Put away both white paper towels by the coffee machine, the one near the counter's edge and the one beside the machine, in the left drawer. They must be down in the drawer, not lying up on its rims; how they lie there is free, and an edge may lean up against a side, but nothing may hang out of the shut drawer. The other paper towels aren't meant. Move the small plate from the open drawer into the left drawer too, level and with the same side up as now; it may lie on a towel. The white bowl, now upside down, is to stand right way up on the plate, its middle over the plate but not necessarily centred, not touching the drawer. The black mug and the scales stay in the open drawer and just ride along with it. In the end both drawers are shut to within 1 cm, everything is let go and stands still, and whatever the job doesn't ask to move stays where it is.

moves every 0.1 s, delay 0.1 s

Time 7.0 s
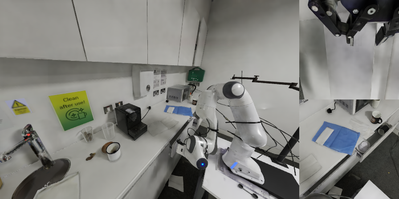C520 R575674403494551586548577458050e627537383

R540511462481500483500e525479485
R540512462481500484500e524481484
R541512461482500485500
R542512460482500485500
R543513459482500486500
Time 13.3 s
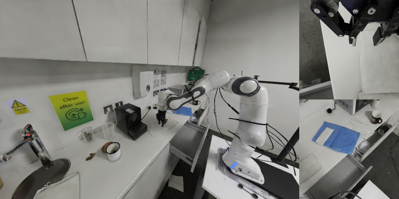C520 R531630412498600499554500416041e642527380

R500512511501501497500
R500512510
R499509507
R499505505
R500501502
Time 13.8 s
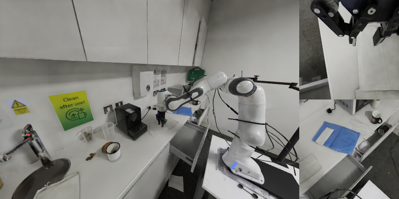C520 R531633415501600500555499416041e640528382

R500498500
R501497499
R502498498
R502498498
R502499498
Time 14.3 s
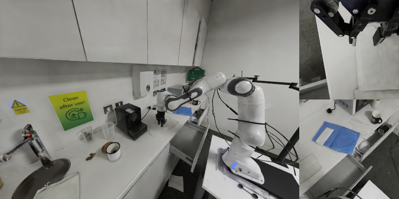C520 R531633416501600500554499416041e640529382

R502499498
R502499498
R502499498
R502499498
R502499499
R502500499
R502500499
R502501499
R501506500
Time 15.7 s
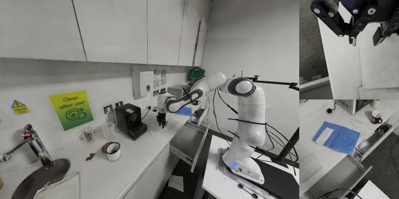C520 R533638414502600500554499416041e640529382

R493546505
R492539506
R491526505
R491515505
R490508505501501502460
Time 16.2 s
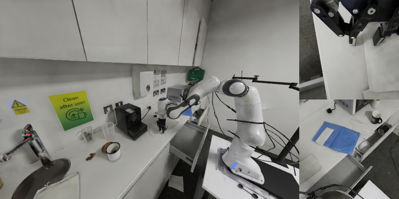C520 R534651414502600500553499415041e636532386

R491505505501501502460
R491505504501500502461
R491505504500500502471
R492505504500500502480
R494504503500500501489
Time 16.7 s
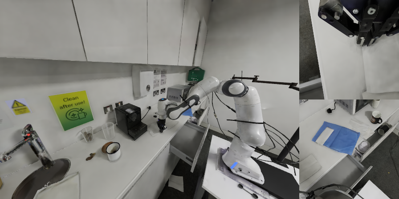C520 R533652415501600500553500415010e636532386

R495504502500500501491
R496504501499500500491
R497504500499500500491
R499504500
R500504499
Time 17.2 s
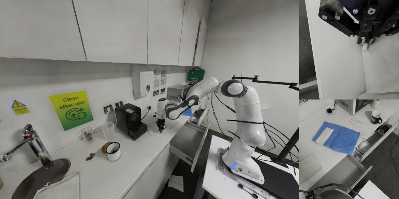C520 R532652416500600501553501415009e635533387

R501503499
R501503499
R501498499
R502493499
R502477499
R502462498
R505443497
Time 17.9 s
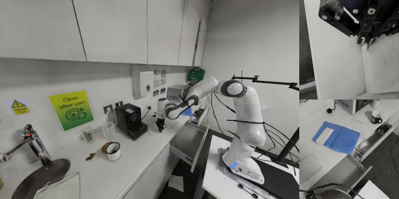C520 R531651416499600501553501415009e635533387

R509427493
R519419486
R527417481
R539421474
R536443478
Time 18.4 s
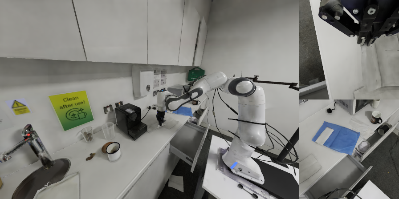C520 R531629415499600501551501414009e641528381

R544446474499498498491
R547453472499498498491
R549452470499498498491
R544460474
R538468478
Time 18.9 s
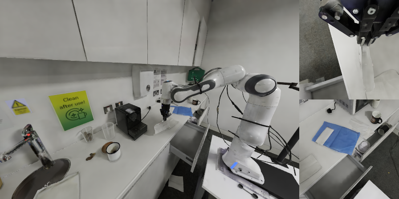C520 R540611409499600500551501414009e651522370

R530480484
R523490488
R519494491
R516496492498498499491
R515495492
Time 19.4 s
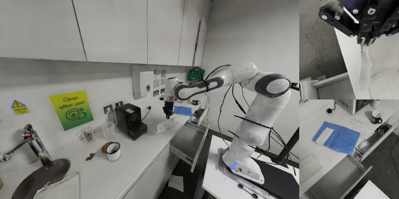C520 R545606406500600502551502414009e657520364

R514494491
R513494492
R510494494
R506497496
R502499499
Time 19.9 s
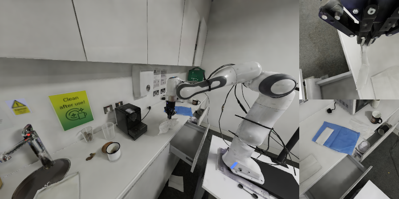C520 R548605404500600500553500415009e659520361

hold
R498501502
R497501502
R497501501
R497501500
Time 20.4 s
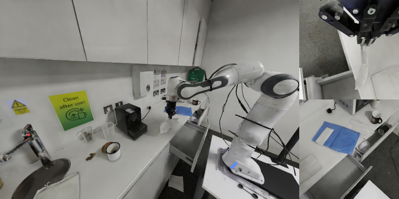C520 R549605404500600500553500415009e660519360

R497501500
R497501500
R497501500
R497500500
R497499500
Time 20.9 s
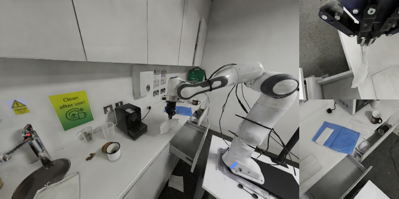C520 R549605404501600500553500415009e660519360

R497499500
R497499500
R497499500
R498499500
R505501502
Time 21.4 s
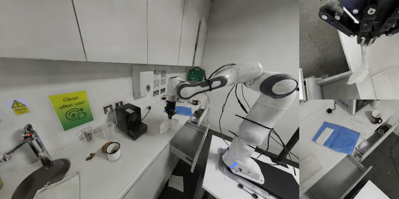C520 R549605404500600500553500415009e659519361

R511502505500499500491
R529505513500497500491
R547508521500496500491
R568511531501494500491
R582511536502493501491
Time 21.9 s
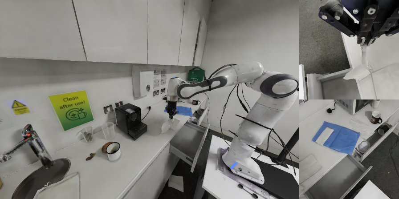C520 R554607407501600498556498417009e662519360

R590512537503493501491
R593512537503493502491
R591515536503493503491
R588518535503492503491
R583524536503493503491
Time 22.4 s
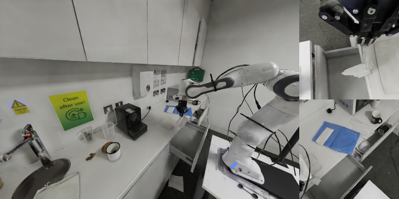C520 R583611423503600497564496423009e672519351

R579528537503493502491
R574535540503494502491
R570540543504495501491
R565546546504495500491
R561551548503496500491
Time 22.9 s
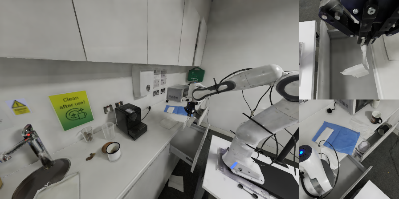C520 R608621437500600497569498428009e678519347

R556555549502496499491
R554559551501496499491
R551563547501497498491
R549565542501497498491
R542564530501497498491
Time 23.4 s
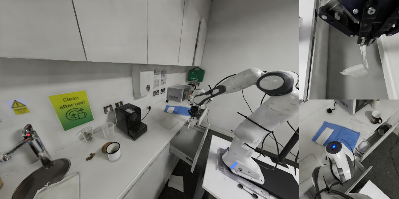C520 R630642457499600499572500430009e673518362

R536562519501497498491
R530559508501498499491
R527557500
R524557493
R522558488
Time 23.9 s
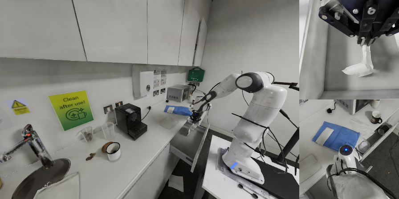C520 R641662463500600499573500432009e667520379

R521559484
R521560483
R519555484
R517550485e486522540
R512537489e490518530
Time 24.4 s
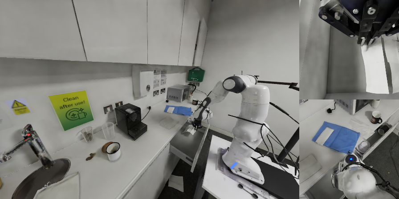C520 R649686458500600499573500431009e662527396

R509526492
R505513495
R502504498
R501499500501499500531
R501497501501499500531
